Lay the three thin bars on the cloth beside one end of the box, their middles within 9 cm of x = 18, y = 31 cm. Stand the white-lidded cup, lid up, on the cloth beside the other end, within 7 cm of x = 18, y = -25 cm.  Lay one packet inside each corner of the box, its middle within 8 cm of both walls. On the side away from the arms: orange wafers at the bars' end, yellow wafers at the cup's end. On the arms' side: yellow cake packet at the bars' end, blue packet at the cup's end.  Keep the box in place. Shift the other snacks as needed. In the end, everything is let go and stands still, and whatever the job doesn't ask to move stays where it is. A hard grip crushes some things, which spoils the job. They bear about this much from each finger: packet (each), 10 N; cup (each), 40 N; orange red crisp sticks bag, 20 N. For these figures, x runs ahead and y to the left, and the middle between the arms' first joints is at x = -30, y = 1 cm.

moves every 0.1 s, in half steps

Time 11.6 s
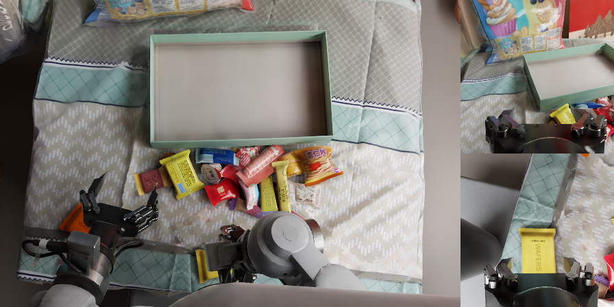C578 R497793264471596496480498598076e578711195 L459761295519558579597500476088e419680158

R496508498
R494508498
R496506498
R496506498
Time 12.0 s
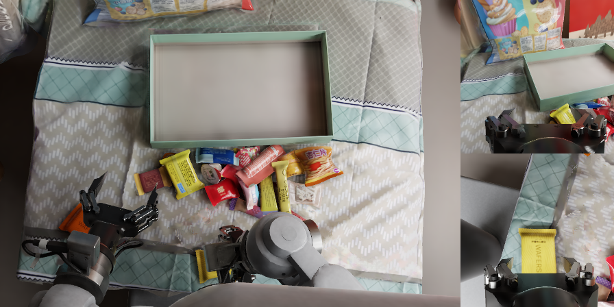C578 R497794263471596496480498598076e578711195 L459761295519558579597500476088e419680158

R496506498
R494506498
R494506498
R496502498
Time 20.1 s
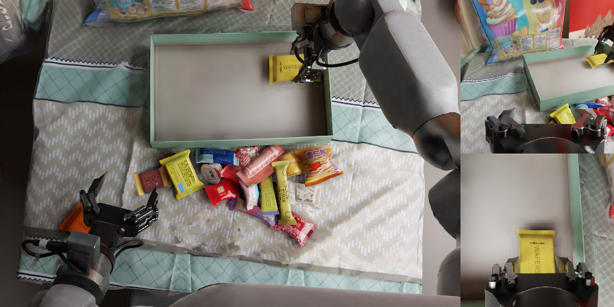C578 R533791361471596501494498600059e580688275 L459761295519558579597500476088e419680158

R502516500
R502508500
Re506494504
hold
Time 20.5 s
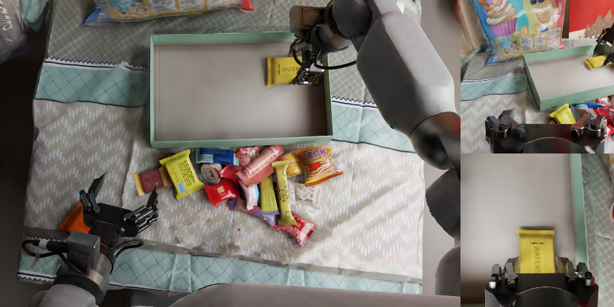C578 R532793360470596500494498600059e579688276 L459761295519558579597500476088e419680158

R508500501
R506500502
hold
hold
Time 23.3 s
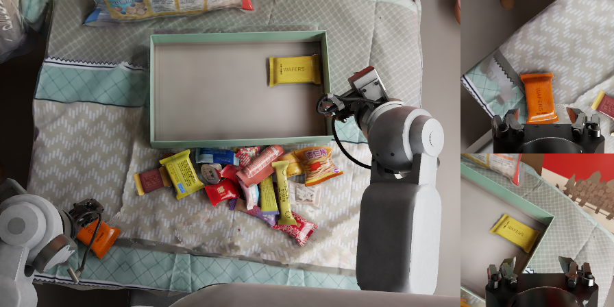C578 R557770344486580558585479549069e554717208 L436780273499600509566494575076e412697180

R526496464515530517500 L492532499478476505500
R528496462515530517500e495488424 L500520502488486503500
R530498462513530517500 L506506506e463490524
R530498462513528519500 Le443476520
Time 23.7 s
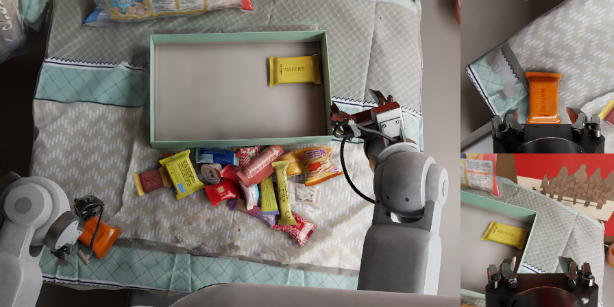C578 R563769337490571570596488527069e550715194 L436783273497600502558500581076e408699188

R528498462515526521500e504480434 L496500500
R520504473507514510500e519486457
R519504477505512508500 Le463482516
R513494483511516513500 Le447472523
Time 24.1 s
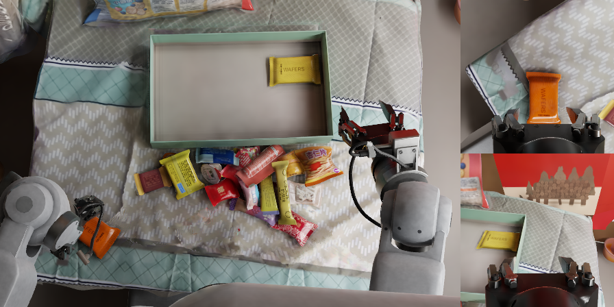C578 R567768332492563577599496514069e550712185 L435783273497600502559500581076e403696190

R516504473507516514500e502486462 L496500500
R513504481503508508500e522490475
R509502487504506506500 Le455474523
R505500490506508508500 Le444468530
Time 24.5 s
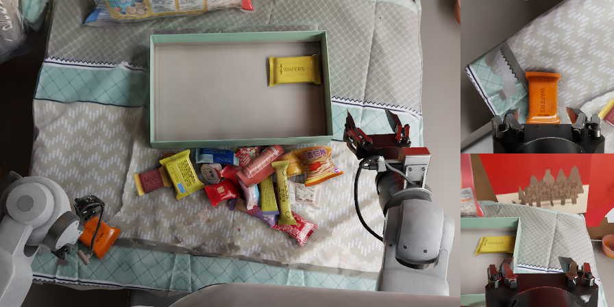C578 R569768329494559581600502506069e551710180 L436783273497600502559500581076e398694192

R509504483505508510500e521488477 L494500500
R511504483503508508500e538488473
R511506481502506506500 Le459472525
R501502488505506508500 Le452466531
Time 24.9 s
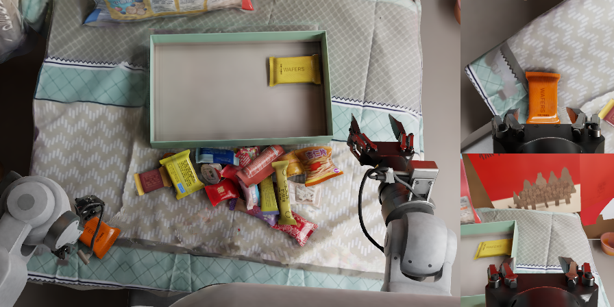C578 R571767326495555583600508501069e554708176 L436783274497600502559500581076e393691195

R503506492e517494489 L494500500
R502506494e524496494
R500506496
R498504496
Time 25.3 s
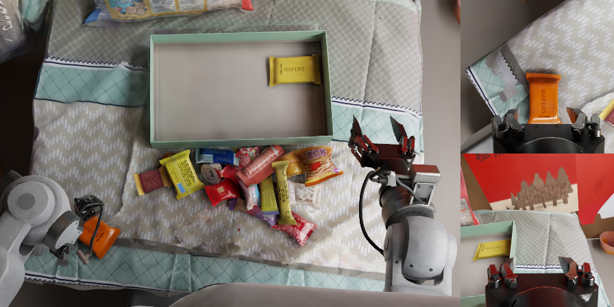C578 R572768326495555584600509500069e556707175 L436783273497600502559501581076e391689197

R498504498
hold
hold
hold
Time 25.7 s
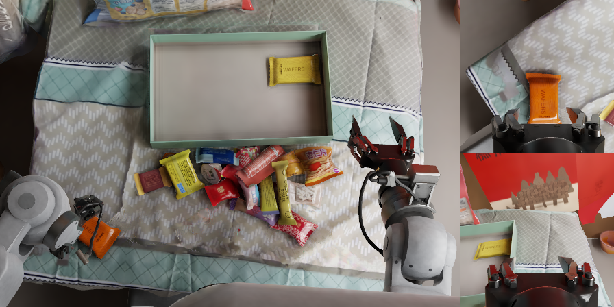C578 R572768325495555583600509500069e556707175 L435783273497600502559501581076e390689198

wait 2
L498504502
L498510504
L498510504e481488519
L498512504500502500500e476484526
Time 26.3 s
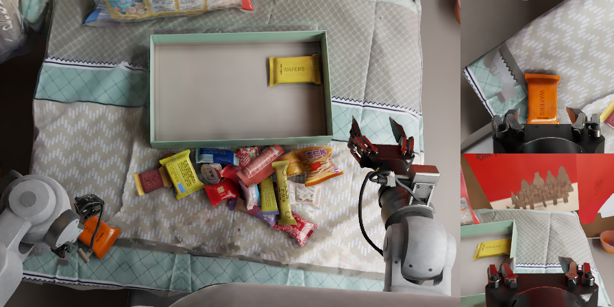C578 R572768325495555583600509500069e556707175 L435785274497600502559500581076e388688200

L494512504
L498512500
L500512502
L500514502500502500500e485490519
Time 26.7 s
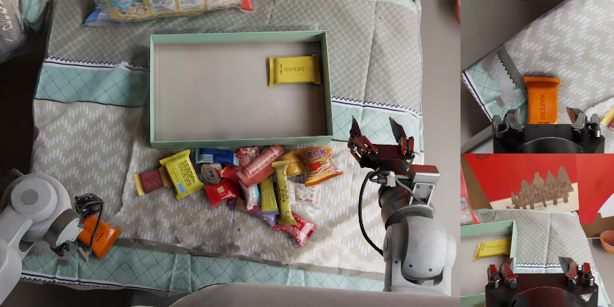C578 R572768325495555583600509500069e556707175 L435787275497600502560501580076e387687201

L500512502e481486521
L496512500
L502514498
L500512498
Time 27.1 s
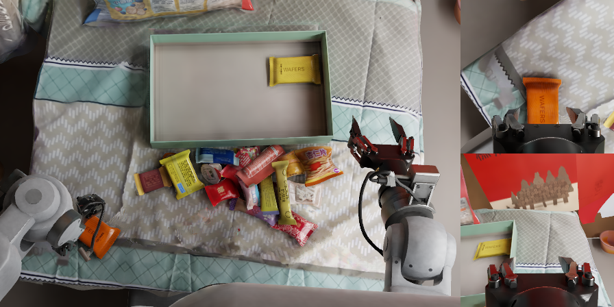C578 R572768325495555583600509500069e556707175 L435789275497600502560501580076e385686204

L500512500e493494512
L500514500e491494515
L498512500
L500512498
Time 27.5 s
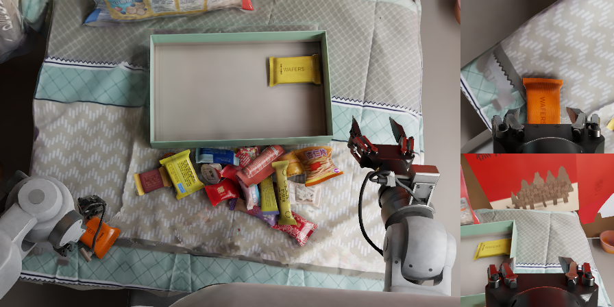C578 R572768325495555583600509500069e556707175 L435792275497600502560501580076e384685206

L502512500
L502510500
L502508500e495496510
L500508500e493494512
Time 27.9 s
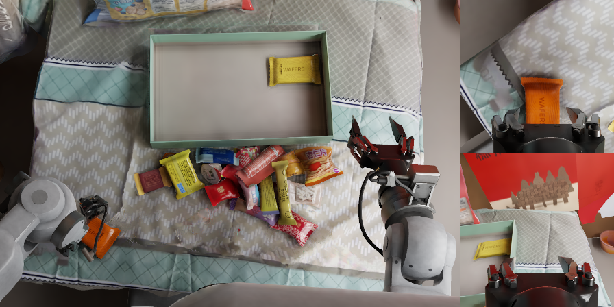C578 R572768325495555583600509500069e556707175 L435794275497600502560500580076e384686207

L498508500
L500508500
L500500500
L500500500
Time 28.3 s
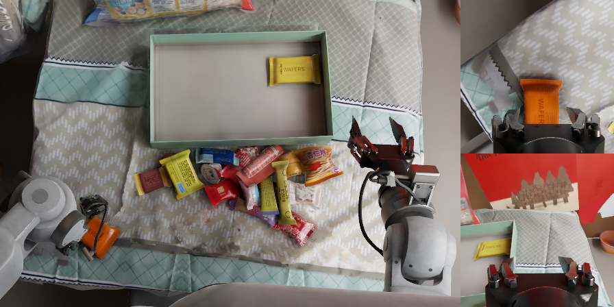C578 R572768325495555583600509500069e556707175 L435794275497600502560500580076e384685208

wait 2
L502498498
L502496498
L502496500500500500495
L500498500500500500495
L500498500500500500494
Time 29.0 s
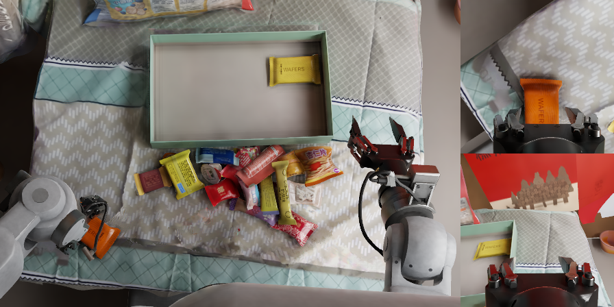C578 R572768325495555583600509500069e556707175 L435794275497600502560501580071e384685208

L500498500500500500494
L500498500500500500494
L498500500500500500494
L498500500500500500494
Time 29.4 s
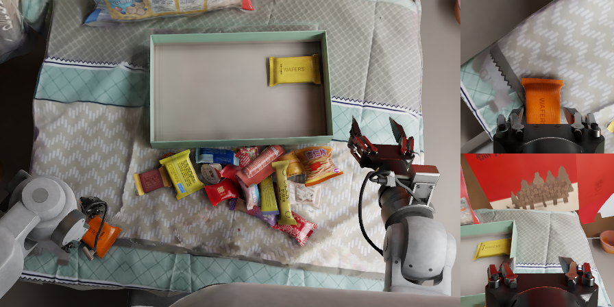C578 R572768325495555583600509500069e556707175 L435794275497600502560500580065e384685208

hold
hold
hold
L500500500500500500507
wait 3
L500482500
L500462500
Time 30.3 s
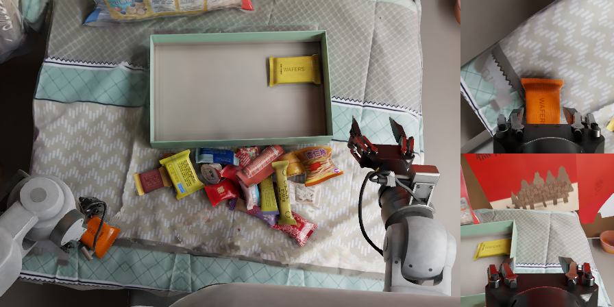C578 R572768325495555583600509500069e556707175 L435793275497600501560501580064e383685208

L500438502
L502424500
L502422504e465452514
L502428502e463448520
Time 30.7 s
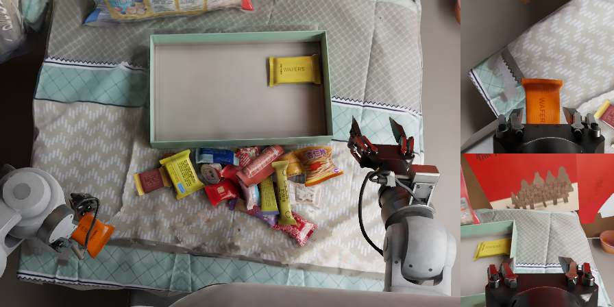C578 R572768325495555583600509500069e556707175 L435777275497600501560501580064e377677209

L500458504
L502486504
hold
hold
L514496525500494500500
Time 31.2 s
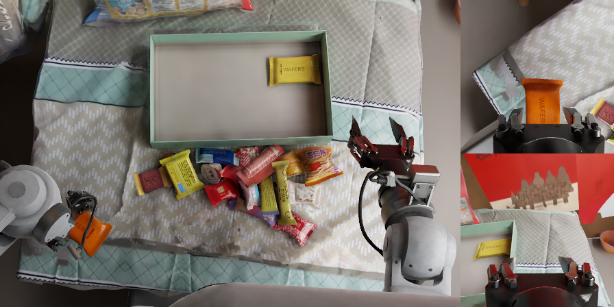C578 R572768325495555583600509500069e556707175 L435774276497600501560501580064e376675212

L527494548500488500500
L538494564502486498500e524544555
L538496566502486500500e518534565
L534496566502488500500
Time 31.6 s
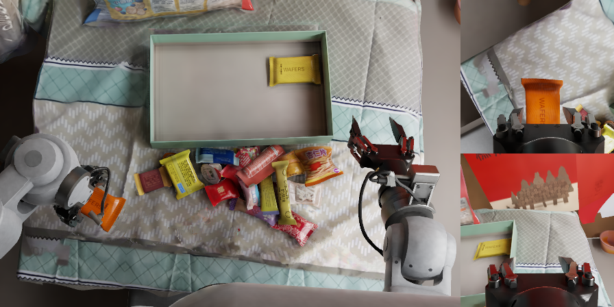C578 R572768325495555583600509500069e556707175 L442773287497600501551501586064e381683221

L538498566502488500500
L536498566500486500500
L540498566500486498500e525518575
L536500568502486500500e517506579
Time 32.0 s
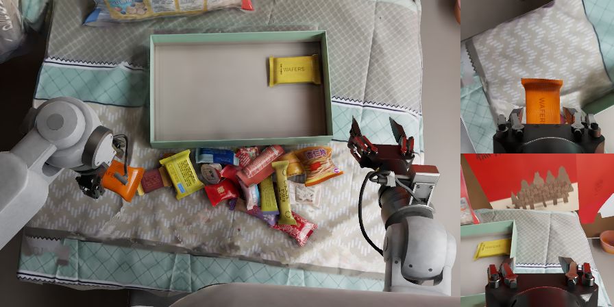C578 R572768325495555583600509500069e556707175 L449772298498600500543501590064e387690231

L532500568502488502500
L538500564500486500500
L536500566500486500500e523496579
L534498566500486502500e523492577
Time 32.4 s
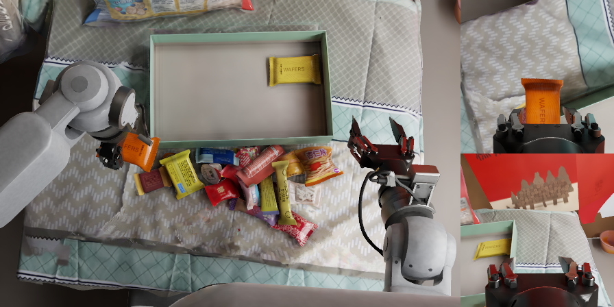C578 R572768325495555583600509500069e556707175 L457772313497600500532501595064e393692247

L534498568502488502500
L538500564500488500500
L534500564500486500500e536496564
L534498566500486500500
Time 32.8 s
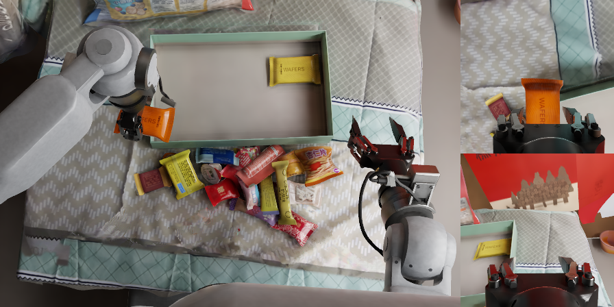C578 R572768325495555583600509500069e556707175 L464772326497600500522500598064e400692260

L534498566502486502500
L536500564500486502500
L536500562500486500500e542484561
L534498564500486500500e540480560
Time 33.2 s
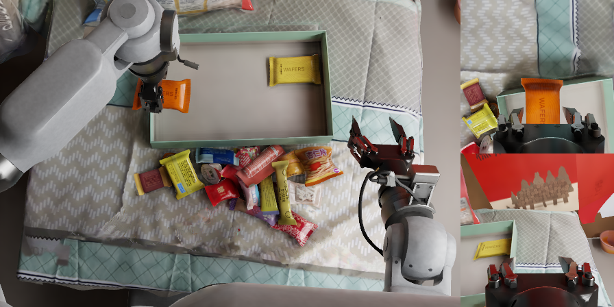C578 R572768325495555583600509500069e556707175 L471772339497600500512500599064e410691271

L530498566500486502500
L536504566500486500500
L534508564500486500500
L527528552500488502500
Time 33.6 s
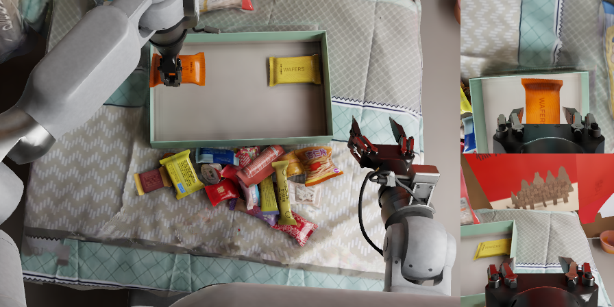C578 R572768325495555583600509500069e556707175 L478773350497600499503501600064e419690279

L521542545502490502500e550496529
L509532521500494500500e523492519
L499530508
L498536506
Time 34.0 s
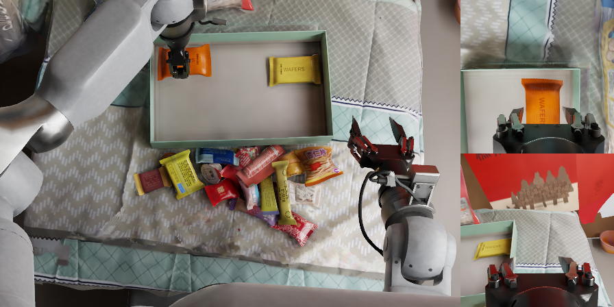C578 R572768325495555583600509500069e556707175 L480781356497600501498499600064e426690283

L502540498
L502532496
L502526498
L502522500
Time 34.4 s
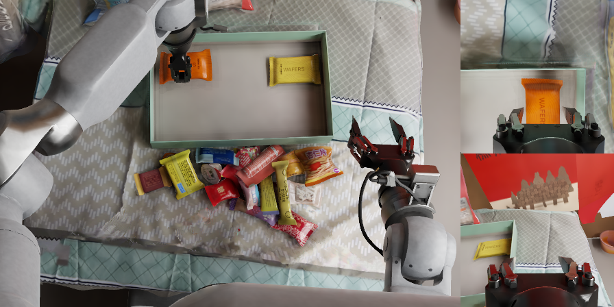C578 R572768325495555583600509500069e556707175 L480787356497600500498500600064e429691282

L502518498
L502516498
L504516498
L504516498
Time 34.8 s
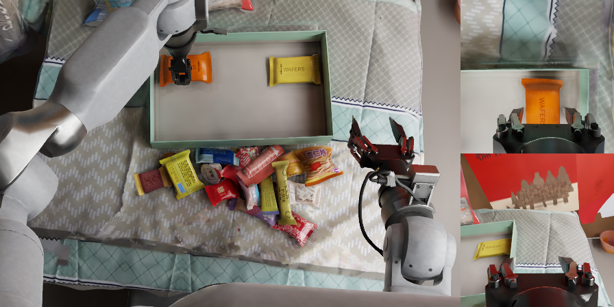C578 R572768325495555583600509500069e556707175 L480790356497600500498500600064e430692282

L502516498
L502510498
L502504498
hold
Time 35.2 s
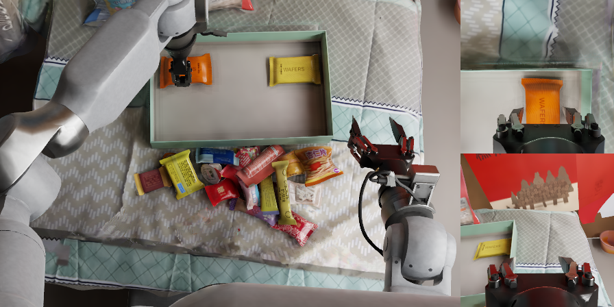C578 R572768325495555583600509500069e556707175 L480792356497600500498500600064e431692282

hold
hold
hold
hold
L500500500500500500514
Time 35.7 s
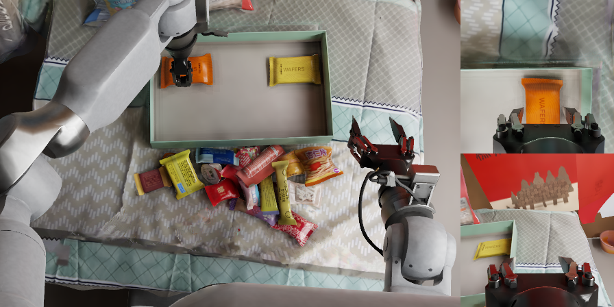C578 R572768325495555583600509500069e556707175 L480792356497600500498500600065e431692282

L500500500500500500511
L500472500500500500507
L500446500
L498424504504518502500
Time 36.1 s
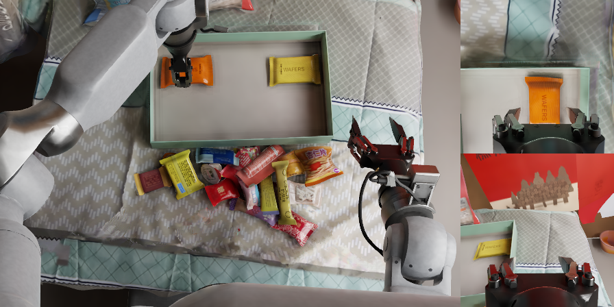C578 R572768325495555583600509500069e556707175 L481787355497600499498501600074e429691282

L498414500506534504500
L500436474506538504493
L503462450506538504493
L502488430502536504495e445482485
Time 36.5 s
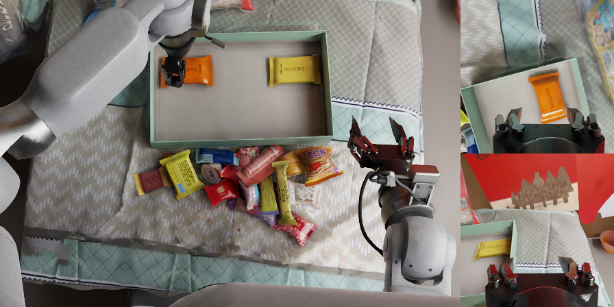C578 R572768325495555583600509500069e556707175 L481774348496600504526497597068e418687281

L503498424502534504500e447480487
L500498430502532504500
L504498430502530504500
L499502426502530504500
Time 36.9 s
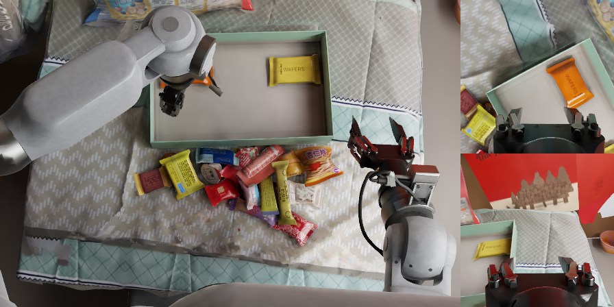C578 R572768325495555583600509500069e556707175 L482773334495600507547496588068e409684278

L501502422502532504500
L501502424502530504500e466474496
L503502424500530504500e470470502
L498498430502530506500
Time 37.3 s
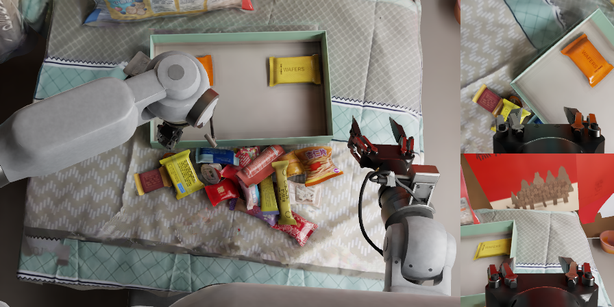C578 R572768325495555583600509500069e556707175 L482774320494599509562497578068e403681276

L502496430502530506500
L501498426502532504500
L499502426500530504500e482478503
L499502450500518504500e491476513
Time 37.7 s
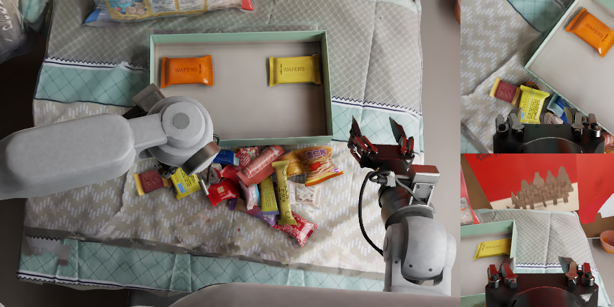C578 R572768325495555583600509500069e556707175 L483774305493599512578498562068e399678275

L500502466502516504500
L498506468502520504500
L498510462500520504500
L496506472500514502500e499480516
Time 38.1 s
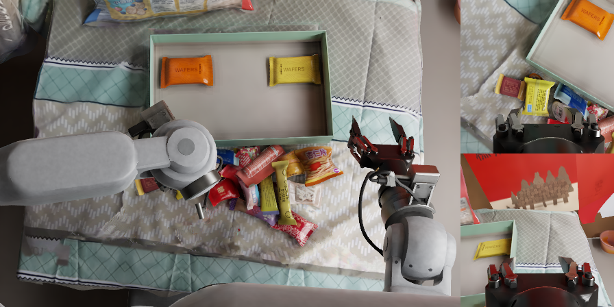C578 R572768325495555583600509500069e556707175 L483775298493599514586498552068e399677277

L497512484500510502500e503478522
L492514499502510504500
L496516498500510504500
L496516498500508502500
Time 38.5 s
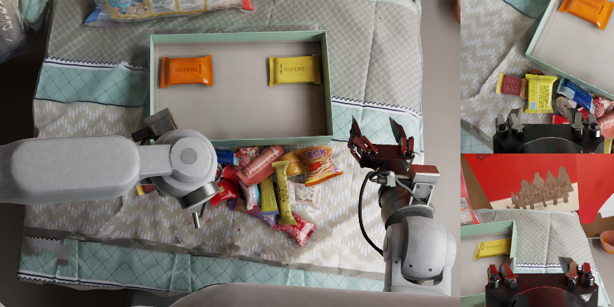C578 R572768325495555583600509500069e556707175 L483777297493599515589500545068e400674279

L498514500502508502500
L494516496500508502500e507486518
L496514494500506502500e509482519
L492506505
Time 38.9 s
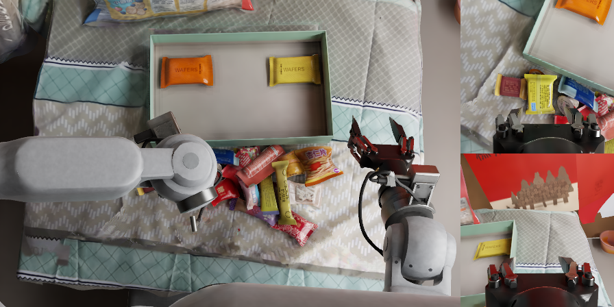C578 R572768325495555583600509500069e556707175 L482780296493599516591500542068e401673281

hold
hold
hold
L498506502
L498512502
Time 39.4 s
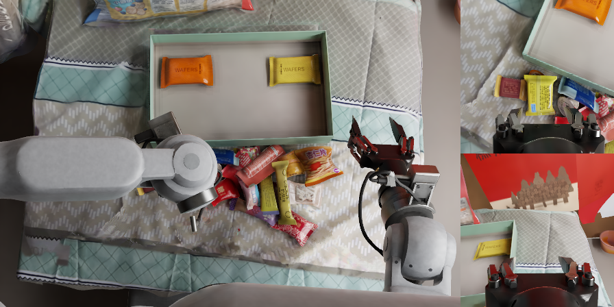C578 R572768325495555583600509500069e556707175 L482781297493598516591500541068e401673282

L496512500500502500500
L496514496
L494516498e505496508
L494514498e507494510
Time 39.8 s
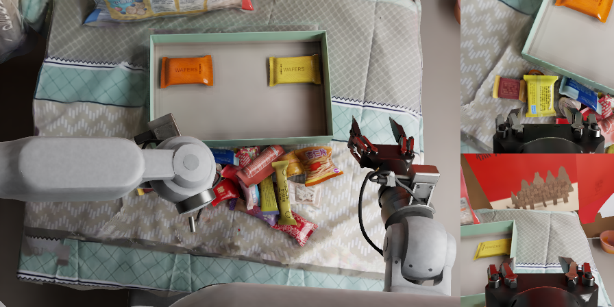C578 R572768325495555583600509500069e556707175 L482784297493598516591500540068e401673282

L496512502
L498514502
L496514498
L496514496
